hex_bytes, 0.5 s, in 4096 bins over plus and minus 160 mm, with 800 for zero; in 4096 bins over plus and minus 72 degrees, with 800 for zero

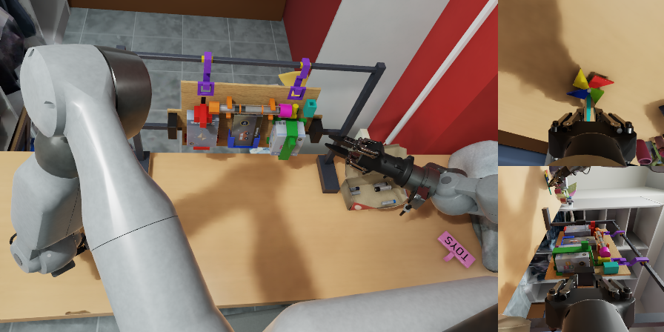R 295 674 540, -92 1 40, 0 -100 3, 31. L -365 862 365, -35 82 45, -79 0 -61, 20. Camera 873, 11 83 55, 99 -14 0

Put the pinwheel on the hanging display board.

800800800800800800A997FF80280C8017FE807FFF
